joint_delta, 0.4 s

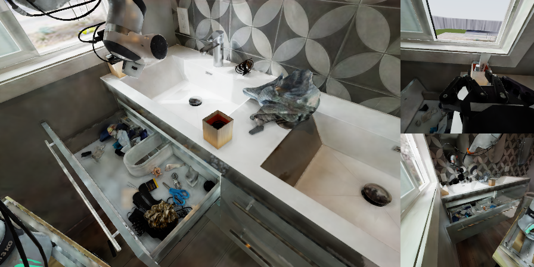R joints -5 26 5 -108 85 115 47, 671 213 115, 24 92 -30, 97 -24 4, 49. Camera 118 -495 448, 61 36 -71, 46 -89 -6

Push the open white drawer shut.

R600364460446079554674496
